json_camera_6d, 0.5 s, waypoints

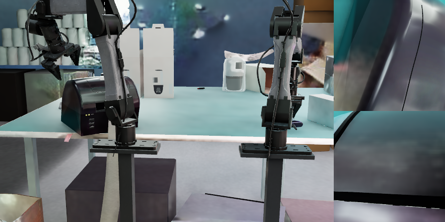R 455 26 1418, -3 98 18, 100 3 0, 37. L -368 -152 1384, 18 75 64, 52 -62 59, 94. Camera 369, -1 -98 -21
{"right": {"position": [0.455, 0.026, 1.418], "rotation": [0.008, -0.179, 0.984, 1.000, 0.028, -0.003], "gripper": 0.037}, "left": {"position": [-0.368, -0.152, 1.384], "rotation": [-0.834, -0.226, 0.503, 0.522, -0.620, 0.586], "gripper": 0.094}}

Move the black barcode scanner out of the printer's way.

{"right": {"position": [0.458, 0.042, 1.424], "rotation": [-0.002, -0.193, 0.981, 1.000, 0.008, 0.003], "gripper": 0.026}, "left": {"position": [-0.410, -0.132, 1.389], "rotation": [-0.948, -0.032, 0.316, 0.247, -0.700, 0.670], "gripper": 0.094}}
